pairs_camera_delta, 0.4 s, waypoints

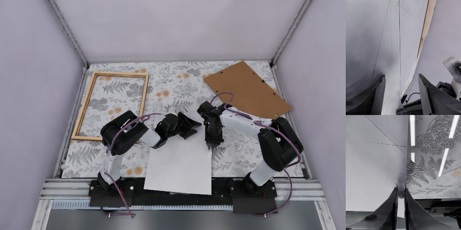R 177 145 959, 1 51 86, 100 7 -6, 9. L 116 60 1018, 75 -26 61, 32 -67 -67, 49. Camera 959, -2 -49 -87

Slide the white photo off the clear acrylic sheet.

R: position x=+1 y=-7 z=-19 rotation rx=+0.5 ry=+0.3 rz=+0.6 grip=-9 | L: position x=+1 y=+0 z=+1 rotation rx=+0.2 ry=+0.1 rz=+0.0 grip=+1
